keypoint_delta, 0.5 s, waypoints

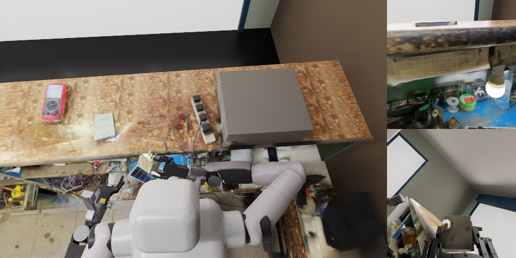R -153 829 233, -89 -45 8, 36 -60 71, 48. L -377 1041 237, 19 27 94, 98 -2 -20, 70. Camera 1218, 0 91 42, 100 0 0

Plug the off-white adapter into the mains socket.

R507507499520466529489518465
